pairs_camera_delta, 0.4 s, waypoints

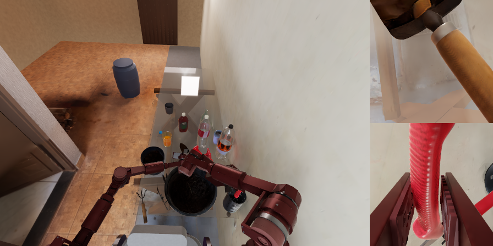R 265 316 795, 75 61 26, -56 36 75, 16. L 6 264 1320, 7 18 98, 99 11 -10, 89. Camera 1160, 3 -68 -73

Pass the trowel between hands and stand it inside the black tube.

R: position x=+1 y=-2 z=+0 rotation rx=+0.1 ry=+0.4 rz=+0.1 grip=-9 | L: position x=-3 y=+5 z=-5 rotation rx=-2.3 ry=-1.3 rz=-0.6 grip=+1
